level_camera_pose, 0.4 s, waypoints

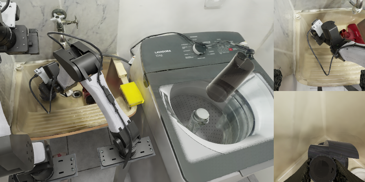R -352 802 629, -64 66 39, 52 0 86, 26. L -284 391 433, -13 81 57, 98 0 22, 94. Camera 921, 11 77 63, 99 -14 0
R412700407436566539552500586026 L429598358487581557598500522094

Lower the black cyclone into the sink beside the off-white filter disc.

R411703409435566538551500586000
